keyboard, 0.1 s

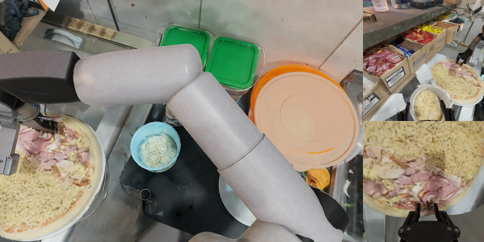R -382 633 238, -21 98 7, -96 -22 19, 30. L -543 434 -166, -26 59 77, 95 -1 32, 70. Camera 885, 0 92 38, 100 0 0

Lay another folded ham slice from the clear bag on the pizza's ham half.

R> d20 r1 w9 k1 q1 l1 x6
